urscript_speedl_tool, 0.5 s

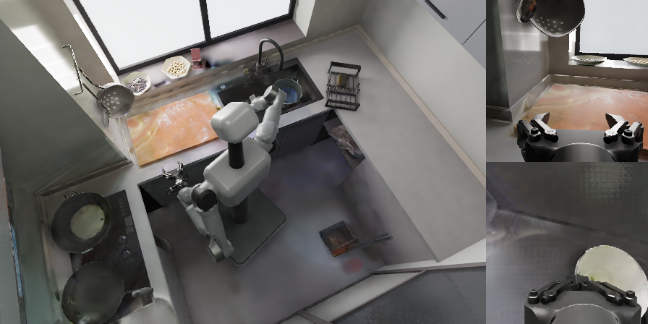R 86 1917 1318, -6 84 54, 84 -25 48, 5. L -460 1604 681, -52 24 82, 84 -3 54, 89. Camera 1776, 0 92 39, 100 0 0

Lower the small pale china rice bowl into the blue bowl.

speedl(in_tool([0.029, 0.013, -0.054, 0.00, 0.00, 0.00]), a=5) # right
rq_move(255) # right
speedl(in_tool([0.000, 0.000, 0.000, 0.00, 0.00, 0.00]), a=5) # left
rq_move(0) # left
